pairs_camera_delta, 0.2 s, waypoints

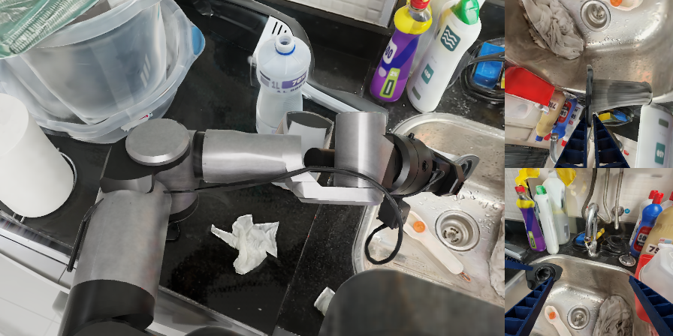R 497 74 695, 7 -72 69, 100 4 -6, 101. L 341 -4 833, 71 5 70, -59 -48 64, 7. Camera 813, 0 -46 -89

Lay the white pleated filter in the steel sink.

L: position x=+32 y=+21 z=+53 rotation rx=-0.7 ry=+1.4 rz=-1.3 grip=-7
